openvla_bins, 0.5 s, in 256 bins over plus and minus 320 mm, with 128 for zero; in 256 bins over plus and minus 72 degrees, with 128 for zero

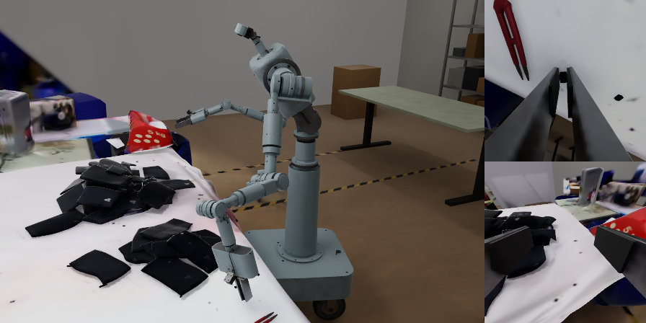R -379 -222 2513, -94 34 6, -6 -34 94, 88. L 13 430 1367, 27 93 27, -70 0 71, 10. Base. Head 0 66. Camera 912, 0 -94 -34

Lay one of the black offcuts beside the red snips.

128 128 128 128 128 128 254 128 137 106 131 100 147 0 128 128 128 128 128
